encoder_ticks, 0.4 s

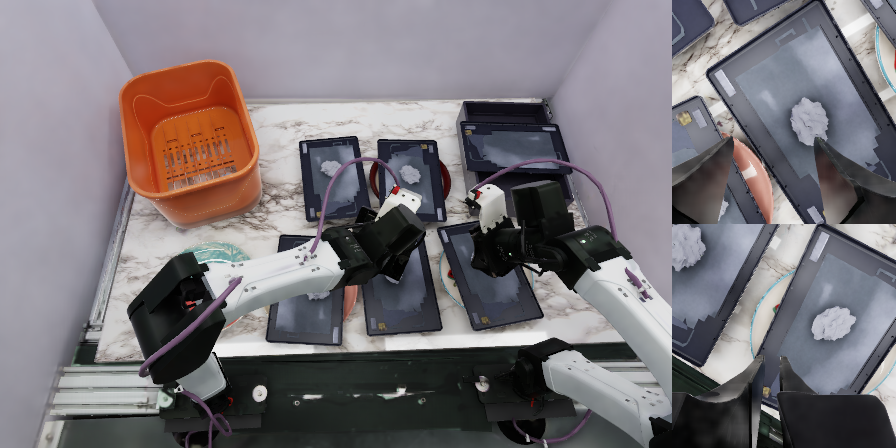R joints 15 56 46 -46 -12 -14, 211 -216 135, 46 34 -82, 56 -82 -3, 13. L joints -62 96 68 -22 -21 -23, 247 -33 116, 61 -34 -72, -50 -87 -1, 65. Camera -102 76 851, 49 -2 -87, -4 -100 0
2218,2686,2570,1520,1913,1884,13,1348,3143,2818,1797,1810,1787,65

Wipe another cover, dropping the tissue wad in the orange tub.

2715,2479,2382,1549,2316,2617,13,1307,3216,2860,1824,1788,1747,65
